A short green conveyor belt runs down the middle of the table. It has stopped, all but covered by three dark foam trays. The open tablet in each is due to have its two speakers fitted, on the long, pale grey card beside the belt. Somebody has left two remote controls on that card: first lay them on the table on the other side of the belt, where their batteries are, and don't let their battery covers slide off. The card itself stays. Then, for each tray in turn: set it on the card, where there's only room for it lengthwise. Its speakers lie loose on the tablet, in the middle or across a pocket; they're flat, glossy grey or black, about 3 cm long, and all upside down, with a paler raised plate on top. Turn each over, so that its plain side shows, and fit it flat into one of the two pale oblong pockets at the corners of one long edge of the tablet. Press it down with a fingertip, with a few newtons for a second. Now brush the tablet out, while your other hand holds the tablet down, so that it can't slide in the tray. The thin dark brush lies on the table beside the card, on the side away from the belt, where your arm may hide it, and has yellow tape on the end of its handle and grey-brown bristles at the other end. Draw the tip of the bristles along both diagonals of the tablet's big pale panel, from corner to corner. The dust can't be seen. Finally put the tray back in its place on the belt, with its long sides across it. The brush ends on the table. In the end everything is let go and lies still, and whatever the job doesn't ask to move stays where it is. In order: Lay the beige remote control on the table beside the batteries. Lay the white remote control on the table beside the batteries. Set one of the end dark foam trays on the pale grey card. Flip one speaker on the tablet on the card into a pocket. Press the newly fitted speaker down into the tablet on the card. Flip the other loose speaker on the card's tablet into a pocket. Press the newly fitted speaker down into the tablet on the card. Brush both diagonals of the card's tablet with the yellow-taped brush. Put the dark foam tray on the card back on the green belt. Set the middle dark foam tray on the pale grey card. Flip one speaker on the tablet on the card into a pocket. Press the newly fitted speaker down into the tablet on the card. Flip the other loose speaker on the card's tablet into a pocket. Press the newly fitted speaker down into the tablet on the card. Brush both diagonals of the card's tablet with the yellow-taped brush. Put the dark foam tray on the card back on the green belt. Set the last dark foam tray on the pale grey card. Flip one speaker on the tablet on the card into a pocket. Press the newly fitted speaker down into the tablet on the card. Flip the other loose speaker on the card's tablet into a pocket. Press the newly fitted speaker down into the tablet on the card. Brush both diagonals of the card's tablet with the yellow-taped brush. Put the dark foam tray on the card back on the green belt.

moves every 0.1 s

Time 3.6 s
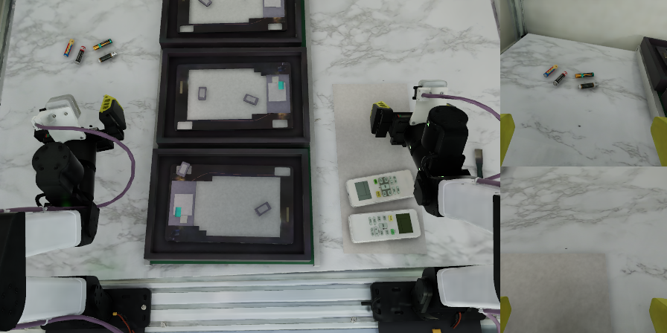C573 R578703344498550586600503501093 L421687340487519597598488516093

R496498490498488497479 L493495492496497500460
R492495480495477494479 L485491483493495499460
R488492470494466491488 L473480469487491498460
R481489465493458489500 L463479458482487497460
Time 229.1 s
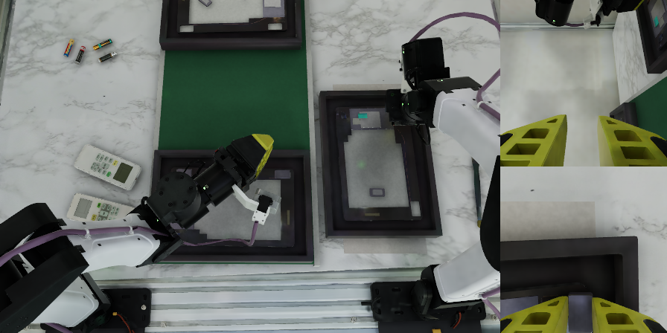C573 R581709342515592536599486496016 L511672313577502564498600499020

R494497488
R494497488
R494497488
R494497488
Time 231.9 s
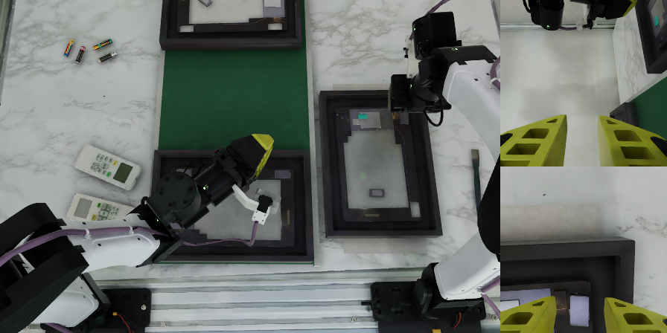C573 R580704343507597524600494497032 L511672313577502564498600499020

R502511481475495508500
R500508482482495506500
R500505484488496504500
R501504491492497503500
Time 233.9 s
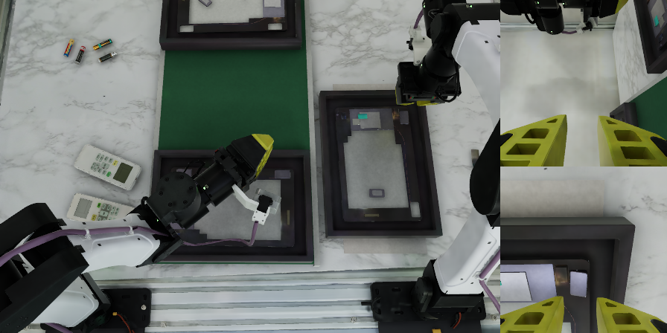C573 R580700340499600500600501499022 L511672313577502564498600499020

R499509495498503499500
R499508496499503499500
R499507497499503499500
R499507497499503499500
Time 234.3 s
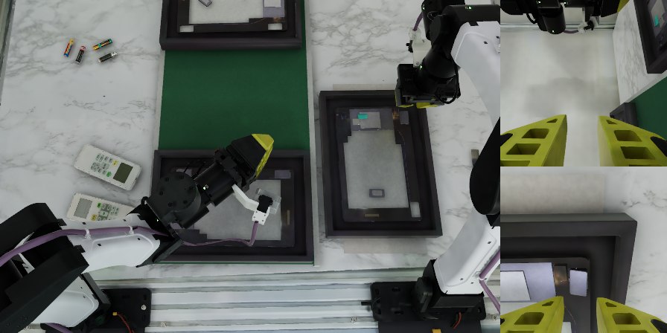C573 R580701339499600499600501498022 L511672313577502564498600499020

R499506498
R499504500
R498502502
R498501502
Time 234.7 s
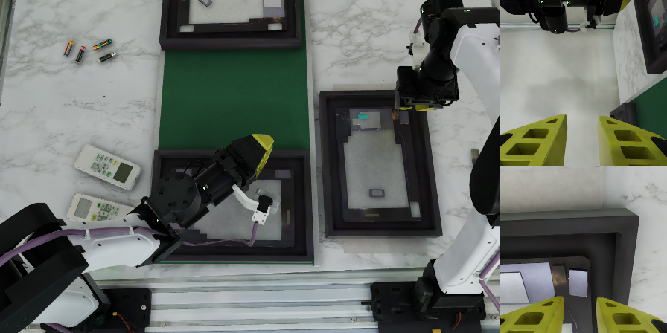C573 R580702339499600499600501496022 L511672313577502564498600499020

R499501501
hold
hold
hold
R500505501
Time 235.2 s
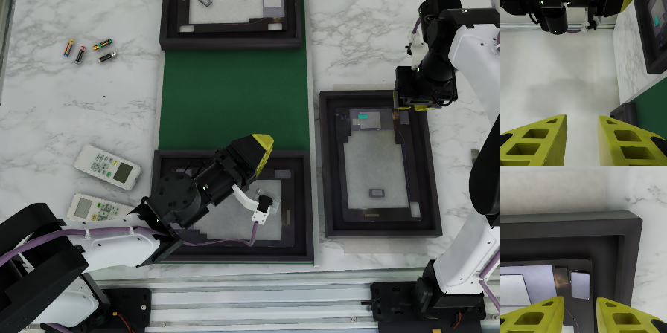C573 R580702339499600499600501496022 L511672313577502564498600499020

R500510501500501500500
R500513501
R500510501
R500507502
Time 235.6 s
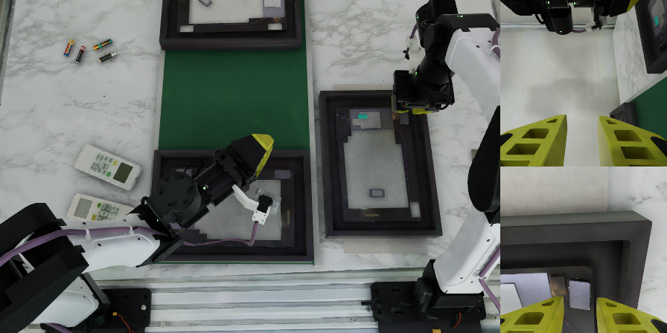C573 R580706339499600498600501496022 L511672313577502564498600499020

R500506502
R500508501
R500507501
R500506500
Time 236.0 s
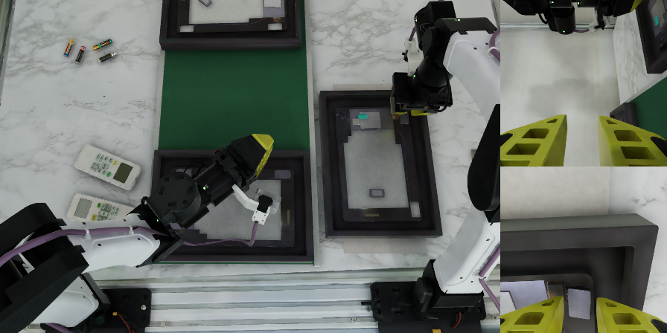C573 R580708339499600499600501495022 L511672313577502564498600499020

R500506500
R500505499
R500502500
hold
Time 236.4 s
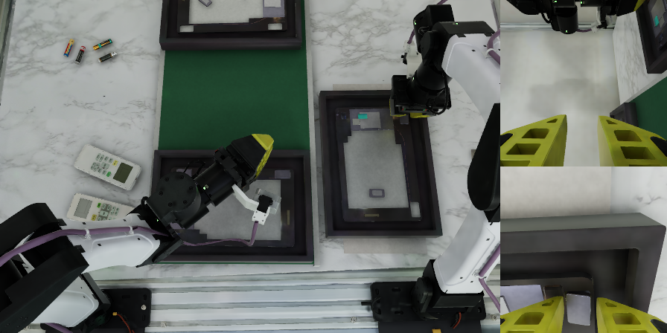C573 R580709338499600498600501495022 L511672313577502564498600499020

hold
hold
R500500501501501500488
R500500501501501500488
R500500501501501500493
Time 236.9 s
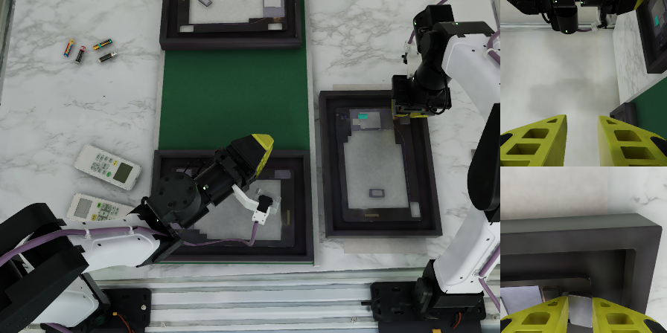C573 R580709339500600499600500495016 L511672313577502564498600499020

R499500500500500501494
R499499500500500501494
R499499500500500501494
R499499500500500500504
hold
R500492501503500499500
R500485501506500498500
R500482501518499495500
R499479502529498491500
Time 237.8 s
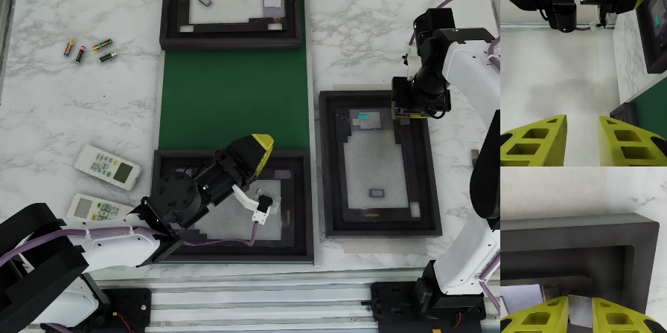C573 R580709338502600507600499495016 L511672313577502564498600499020

R500478503535497489500
R501478508537498488500
R504482514528500491500
R505484516518501494500
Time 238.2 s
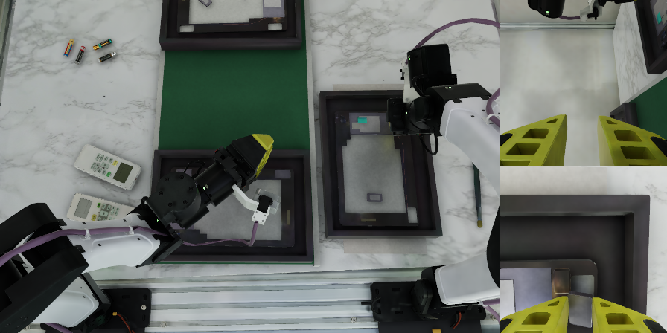C573 R578707335508594532600492498016 L511672313577502564498600499020

R506485518511502496500
R506485517510502496500
R505487513508502497500
R505488510507502497500
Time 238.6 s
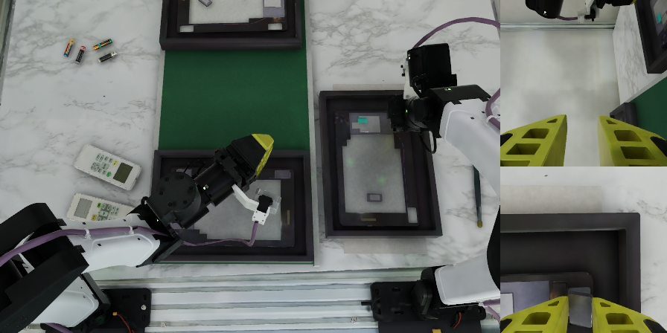C573 R579706338510592537599490497016 L511672313577502564498600499020

R504489508505501498500
R502491505504501498500
R501492503
R500493503
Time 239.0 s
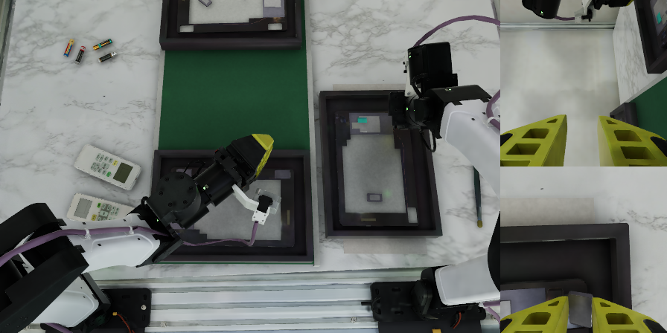C573 R580704339513591540599488495016 L511672313577502564498600499020

R500496501
hold
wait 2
R499504499501500503509
R499507497501500505500
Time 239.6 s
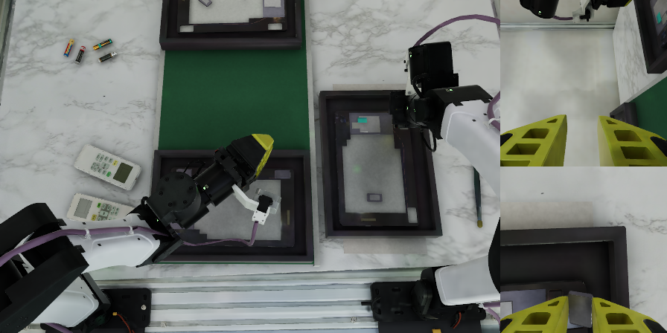C573 R580704339513590541599488495016 L511672313577502564498600499020

R499509496501500506500
R498511495500499507500
R498511497501500506500
R499509498501500505500
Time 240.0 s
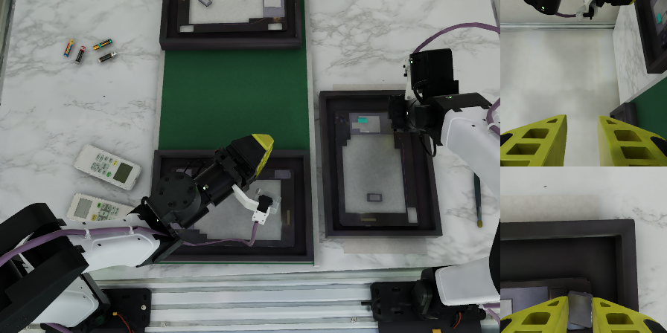C573 R579706338510590542600491495016 L511672313577502564498600499020

R499509498500500504500
R499509499500500504500
R500508498500500504500
R500508497499500504500
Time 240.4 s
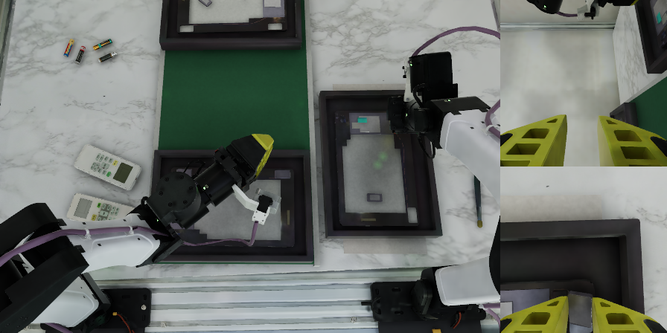C573 R579707338509590543600492496016 L511672313577502564498600499020

R501507497499500503500
R501506498499500503500
R501506497499500503500
R501506497498500503500
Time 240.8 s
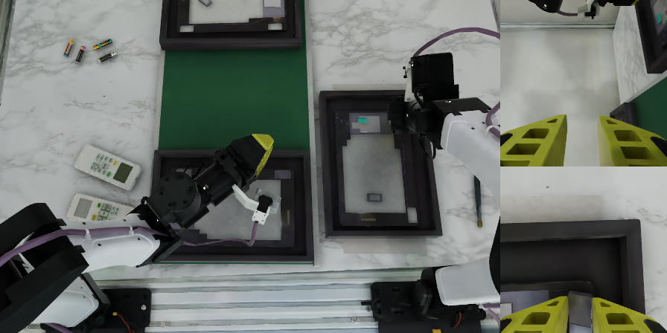C573 R579707339508589544600494495016 L511672313577502564498600499020

R500506497
R500505497
R500505497
R500505497
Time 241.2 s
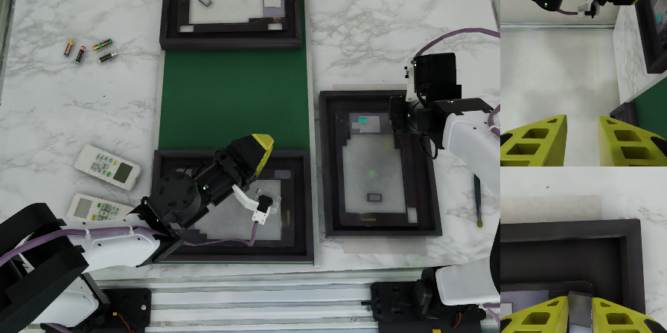C573 R579707339506590544600495495016 L511672313577502564498600499020

R500505497
R500505497
R500504497
R500504497
R500504497
R500504497
R500504497
R500504497
R500504497
R500504497
R500503497
R500503497
R500503497
R500503497
R500503497
R499502496
R497502495
R496502494
R495502493
R496502492
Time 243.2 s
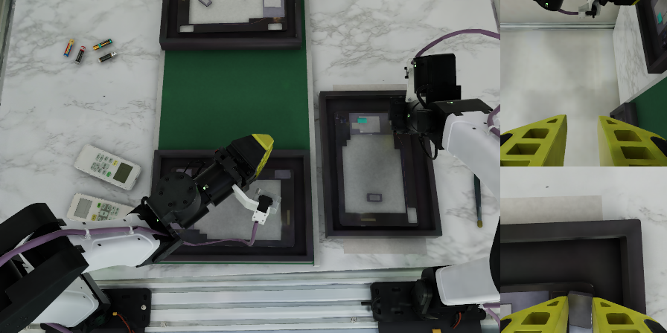C573 R579708339506589544600496495016 L511672313577502564498600499020

R496501490
R496501489
R496500487
R496500487
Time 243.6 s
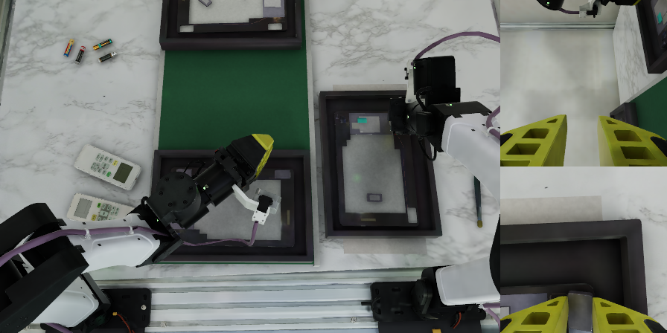C573 R579708339506589545600496495016 L511672313577502564498600499020

R496499487
R496498488
R496496489
R496496489
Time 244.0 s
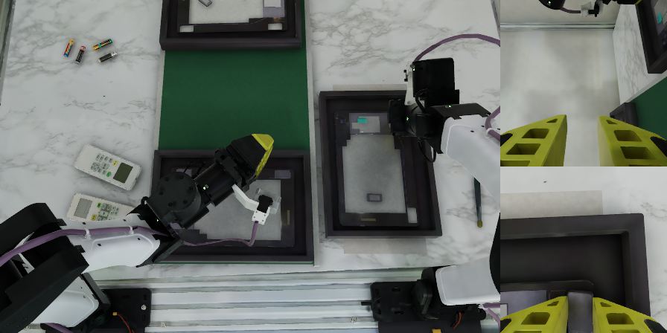C573 R579709338506589545600496495016 L511672313577502564498600499020

R496496489
R497496491
R497496492
R497496492
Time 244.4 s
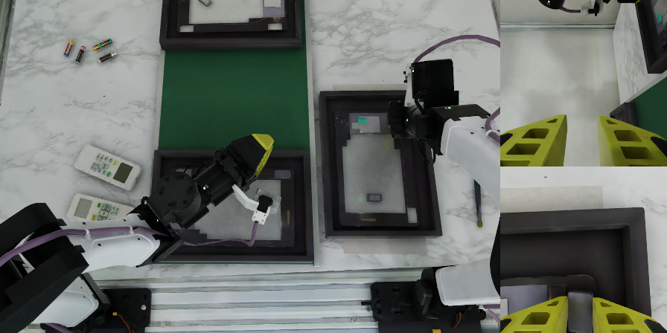C573 R579709337507590544600495495016 L511672313577502564498600499020

R497497493
R497497497
R498497500
R499497501
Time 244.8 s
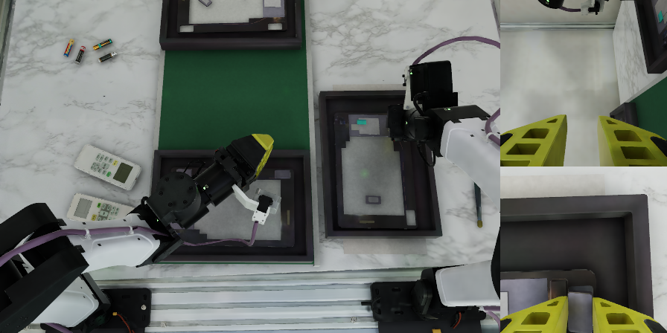C573 R578709335507590542600495495016 L511672313577502564498600499020

R499497502
R499497503
R500497504
R500497504
R500497504
R500498504
R500498504
R500498504
R500498504
R500498504
R500498503
R500498503
R500498503
R500498503
R500498503
R500498502
R500498502
R500498502
R500498502
R500498502
R500498502
R500498502
R500498502
R500499502
R500499502
R500498502
R500499502
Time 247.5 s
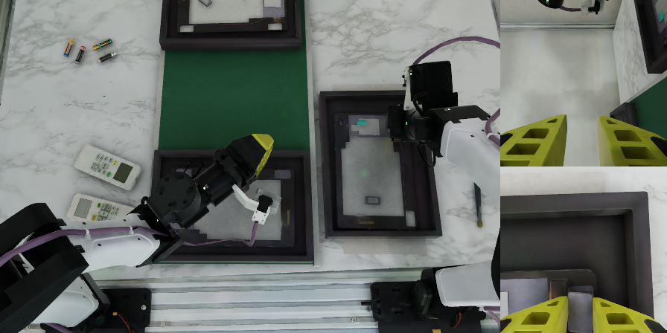C573 R578709334507591542600495495016 L511672313577502564498600499020

R500499502501500500514
R500499502501500500506
R500499502
R500499502
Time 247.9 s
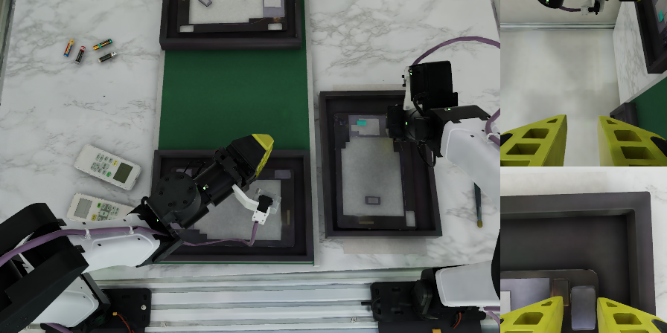C573 R578709334506591542600495495023 L511672313577502564498600499020

hold
hold
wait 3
R501495501496500500510
R501490501492499501510
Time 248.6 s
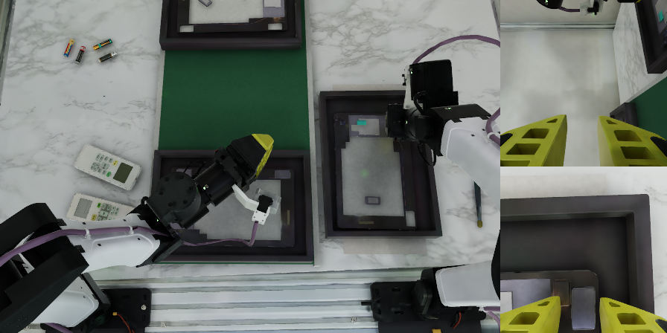C573 R578707336506591542600496495029 L511672313577502564498600499020

R503492500481499503506
R505503493470498504500
R507517484461497504500
R508524473458496504500
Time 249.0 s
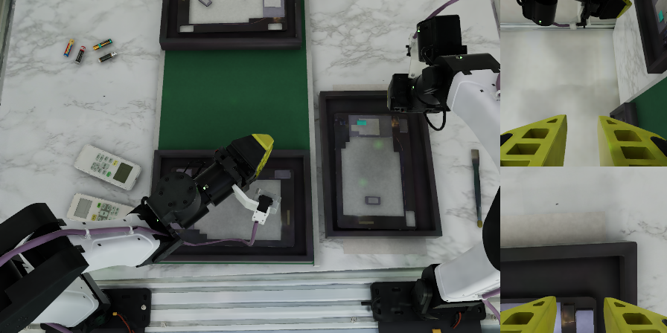C573 R578701343503596528600498495032 L511672313577502564498600499020

R505522467466496504500
R502518467476496503500
R501515469483497502500
R502513477487497501500
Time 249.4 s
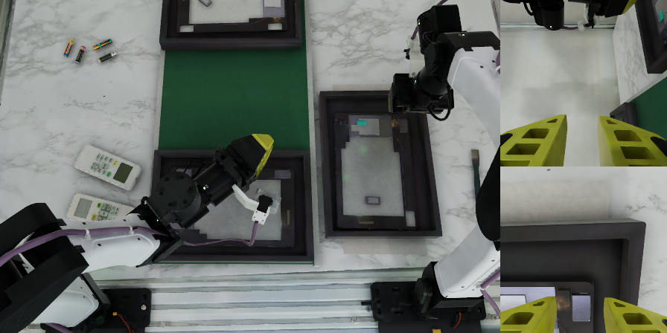C573 R579703339500599512600500497032 L511672313577502564498600499020

R503512482489498500500
R503512484490498500500
R503511487492499500500
R502508492495499500500
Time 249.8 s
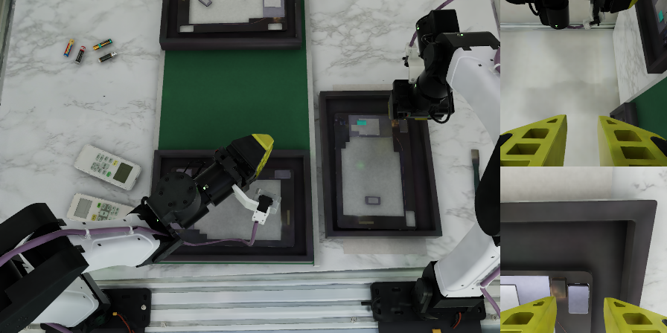C573 R579705336500600505600500498032 L511672313577502564498600499020

R501504496
R500502498
R500502499
hold
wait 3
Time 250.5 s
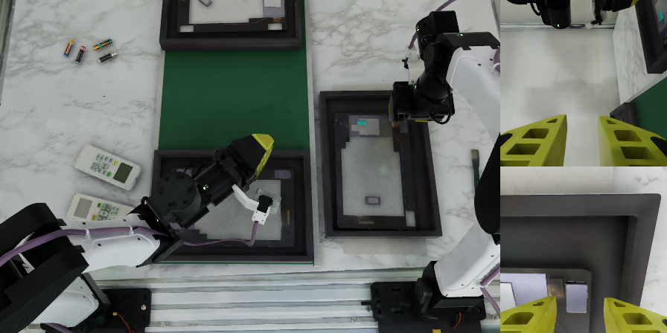C573 R579706335500600504600500499032 L511672313577502564498600499020

R500501499500500500468
R500501499499500500468
R500501499500500500487
hold
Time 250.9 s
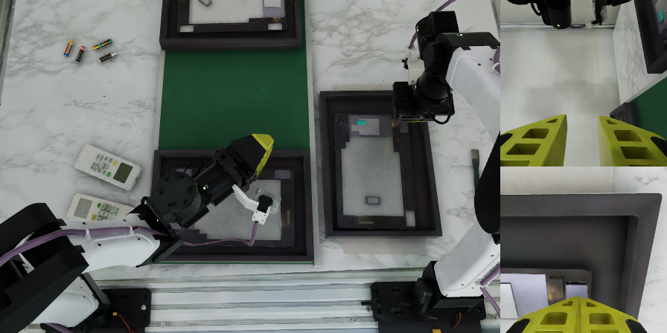C573 R579706335500600503600500499000 L511672313577502564498600499020

hold
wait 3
R499502499
R498504498
R498505498
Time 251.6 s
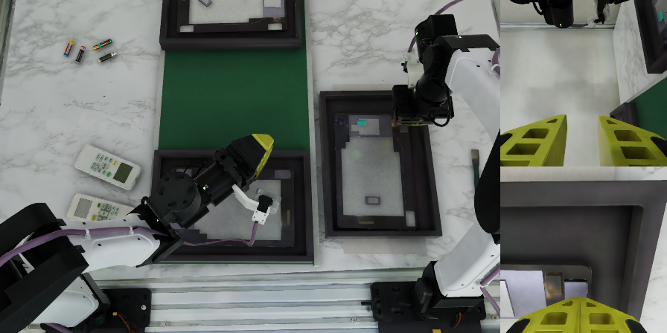C573 R579708333500600501600500499000 L511672313577502564498600499020

R497505500
R497505504503500500500
R498505506504501500500
R498504506504501500500
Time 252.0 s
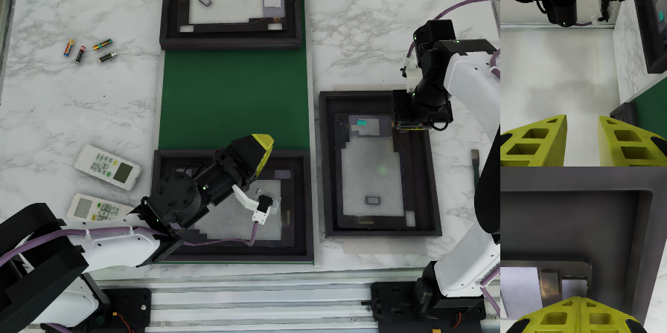C573 R579709332500600500600500499000 L511672313577502564498600499020

R498504505503501500500
R498503505
R499502505
R498502505503501500500
R498502505
R498502505
R499502505
R499502505
R498502505
R498502505
R498502505
R498502505
R498502505
R498502505
R499502505
R499502505
R498502505
R498502505
R498502505
R499502505
R498502505
R498502505
R498502505
R499499505
R499496505
R498488505
R498481506503501500500
R498467505503499500500
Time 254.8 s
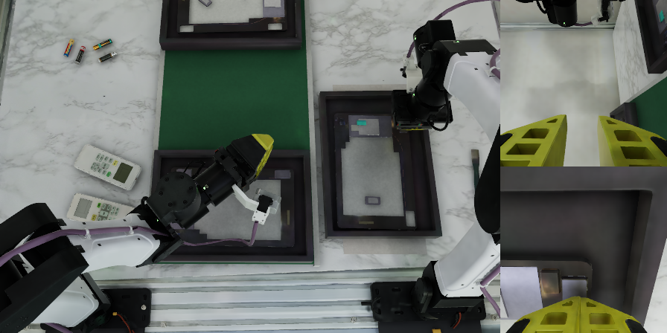C573 R579709332500600500600500499000 L511672313577502564499600499020

R497453504503498500500
R491455493503486500538
R486462479503473500538
R481472466502463500524
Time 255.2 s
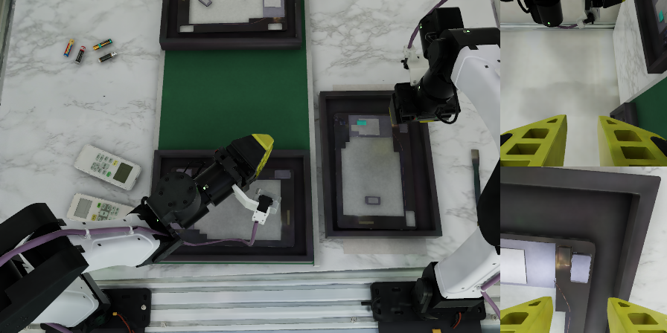C573 R578700330500600502599500512037 L511672313577502564499600499020

R477482460500457500500
R477488459500454500500
R478489461500453500500
R479489462501452500500
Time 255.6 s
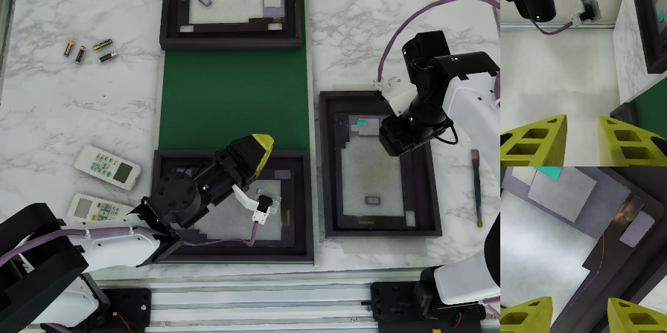C573 R572698317500600500585500553037 L511672313577502564499600499020

R479488464502452500500
R479489463501452500500
R479490462501452500500
R480491462501453500500
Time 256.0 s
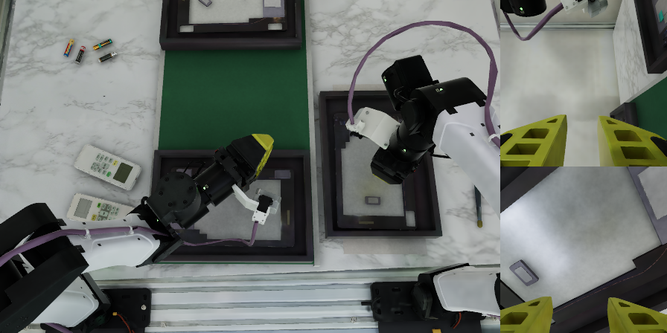C573 R565697306500600500552500585037 L511672313577502564499600499020

R481491461500453500500
R483500465500457500500
R485509468500461500500
R491516478500474500500
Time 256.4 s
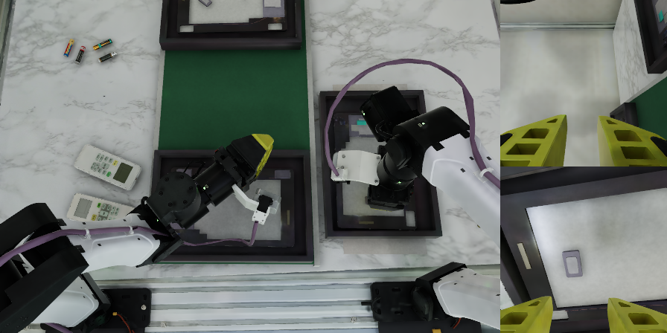C573 R561699294502600496513504599037 L511672313577502564499600499020

R494517492503484501500
R494508504505492502500
R493501508506495503500
R493496509506496503500
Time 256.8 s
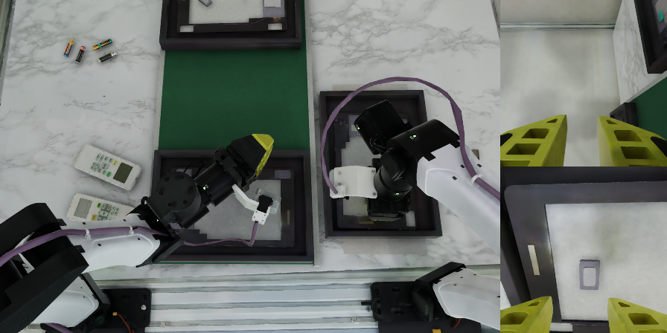C573 R561703292502600495505504600037 L511672313577502564499600499020

R494496507505497502500
R495496505505498502500
R495496505504498502500
R496496504504498502500
